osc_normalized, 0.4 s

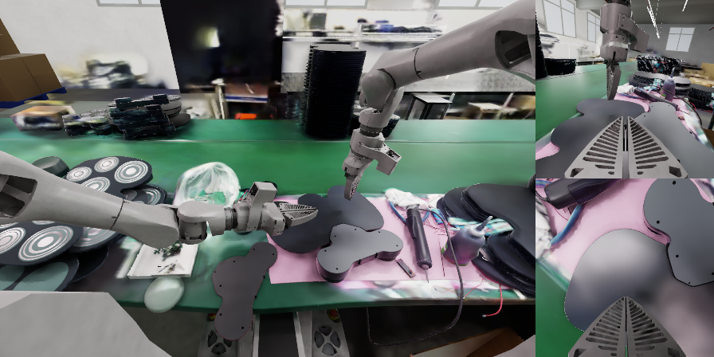R 331 -252 74, 3 1 -100, -72 69 -2, 0. L 225 -106 103, 34 -91 -24, -92 -37 10, 4. Base. Camera -235 26 558, 81 0 -59, 0 -100 1

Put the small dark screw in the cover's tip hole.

[0.000, 0.000, 0.000, 0.000, 0.000, 0.000, 1.00, 0.017, -0.265, -0.083, -0.160, -0.067, -0.011, 1.00, 0.000, 0.000, 0.000]
